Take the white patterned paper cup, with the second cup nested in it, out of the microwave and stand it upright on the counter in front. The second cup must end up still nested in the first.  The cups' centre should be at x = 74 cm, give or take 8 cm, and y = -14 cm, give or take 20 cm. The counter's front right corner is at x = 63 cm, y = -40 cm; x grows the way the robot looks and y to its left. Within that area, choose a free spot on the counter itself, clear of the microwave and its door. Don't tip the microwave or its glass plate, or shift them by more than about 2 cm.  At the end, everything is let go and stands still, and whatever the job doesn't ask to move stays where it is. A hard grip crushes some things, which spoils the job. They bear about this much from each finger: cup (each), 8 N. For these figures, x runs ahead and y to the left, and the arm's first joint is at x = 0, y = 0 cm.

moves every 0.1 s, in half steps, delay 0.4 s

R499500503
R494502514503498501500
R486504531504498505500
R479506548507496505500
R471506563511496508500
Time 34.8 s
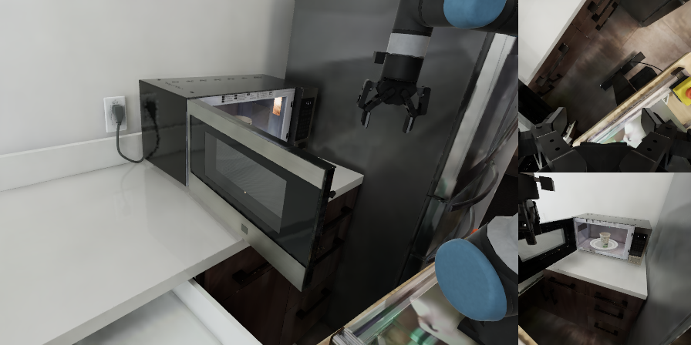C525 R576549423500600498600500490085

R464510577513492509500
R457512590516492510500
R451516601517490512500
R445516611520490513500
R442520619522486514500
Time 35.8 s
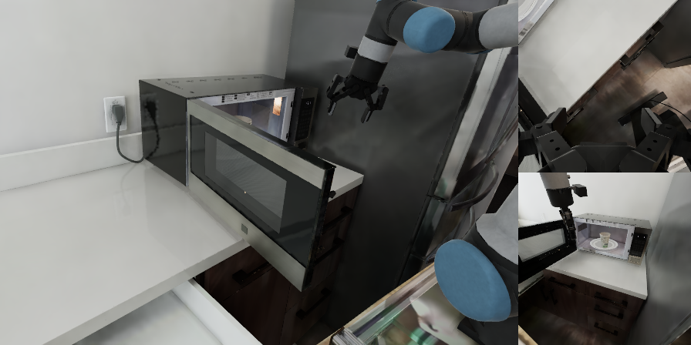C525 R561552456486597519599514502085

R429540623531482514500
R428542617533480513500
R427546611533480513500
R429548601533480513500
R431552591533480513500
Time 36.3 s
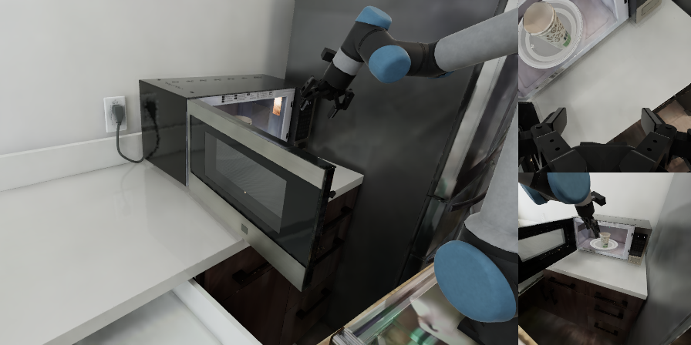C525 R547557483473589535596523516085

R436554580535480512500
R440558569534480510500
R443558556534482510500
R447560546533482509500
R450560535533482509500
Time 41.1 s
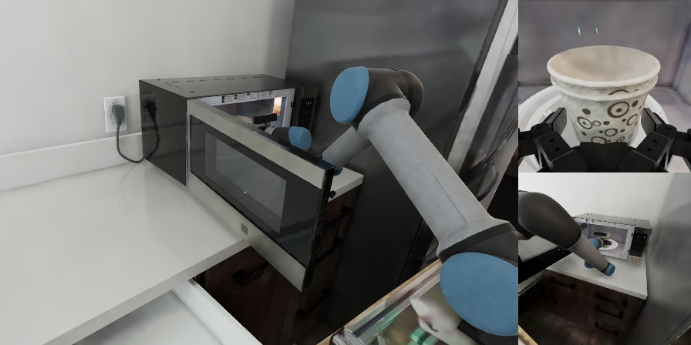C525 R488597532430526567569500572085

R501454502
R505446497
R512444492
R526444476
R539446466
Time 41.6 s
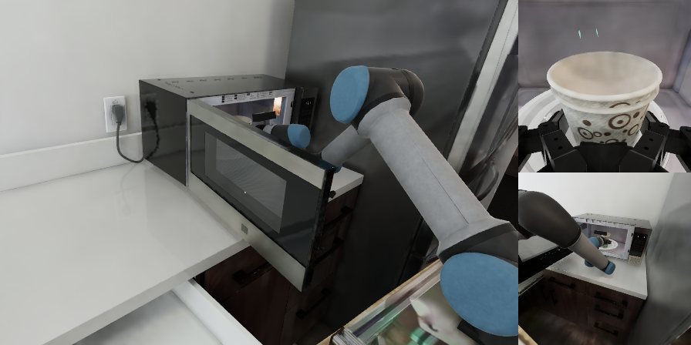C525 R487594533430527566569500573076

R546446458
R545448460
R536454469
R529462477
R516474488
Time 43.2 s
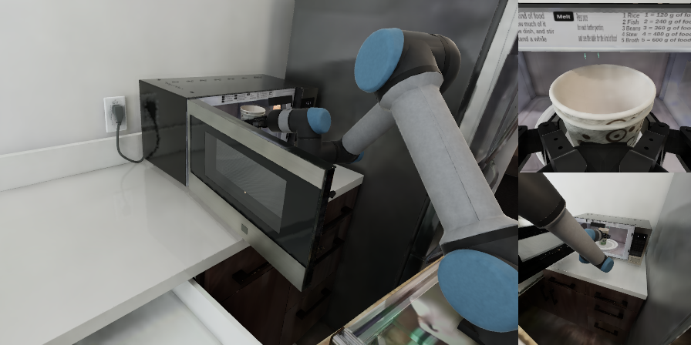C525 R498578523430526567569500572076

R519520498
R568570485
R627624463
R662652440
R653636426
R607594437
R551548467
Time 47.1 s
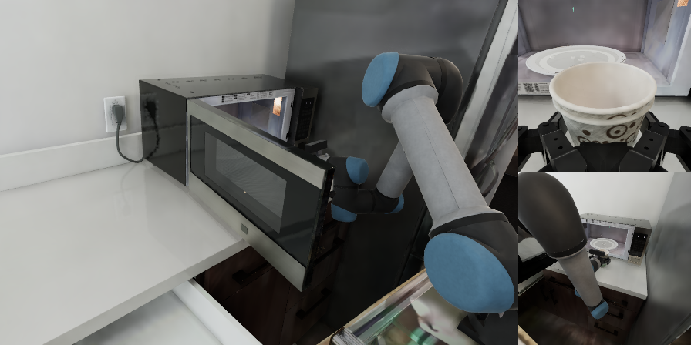C525 R530609509430526567569500572076

R533472466
R549452454
R558444445
R560438444
R553442450
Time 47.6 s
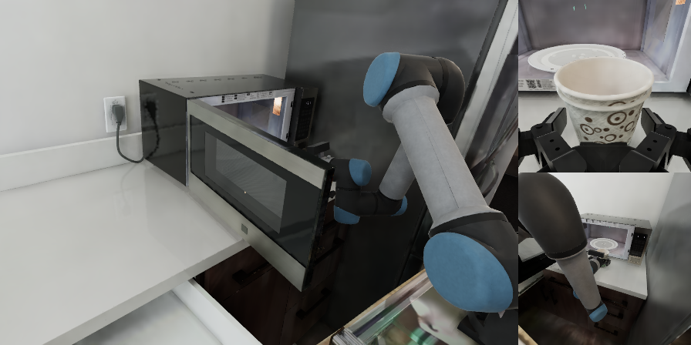C525 R533609506430526566569500572085

R538452464
R527464474
R513478489
R506488495
R500492500
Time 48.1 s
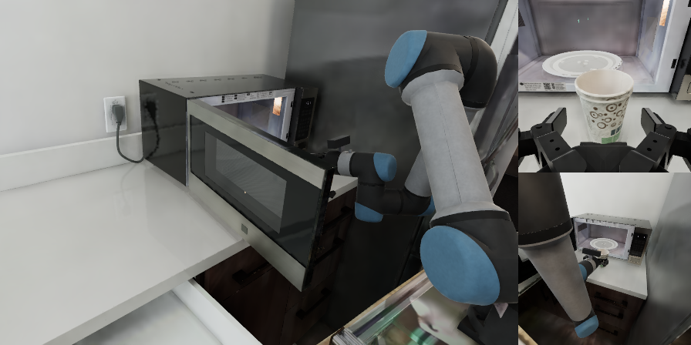C525 R544599495430526566569500572085

R501494497
R502494499
R500494500
R500496500
hold
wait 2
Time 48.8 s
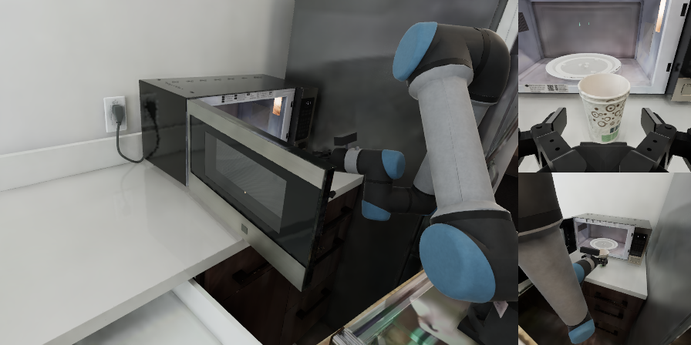C525 R547596493430526567569500572085

hold
hold
hold
hold
hold
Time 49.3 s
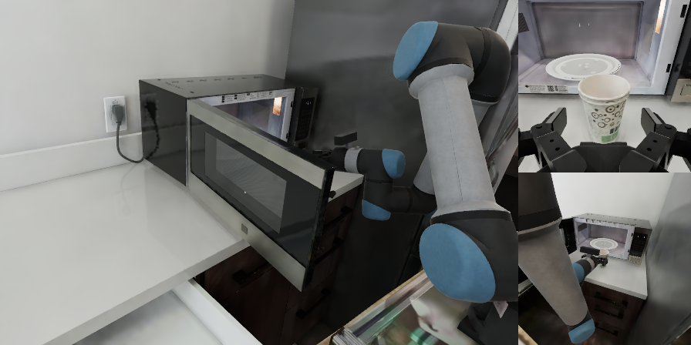C525 R547595493430526567569500572085

hold
hold
hold
hold
hold
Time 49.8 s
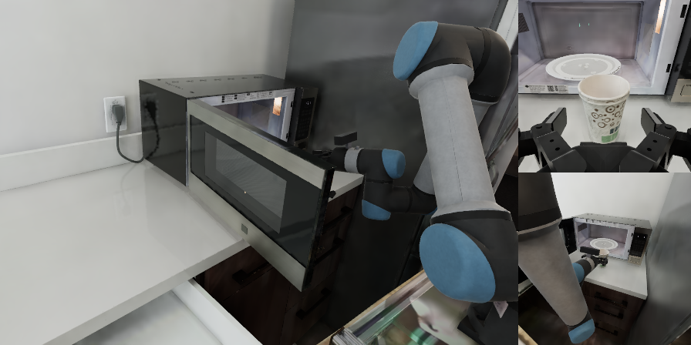C525 R547595493430526567569500572085

hold
hold
hold
hold
hold
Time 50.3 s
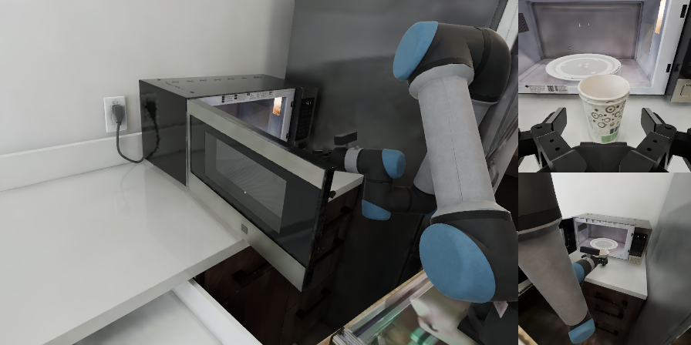C525 R547595493430526567569500572085

done
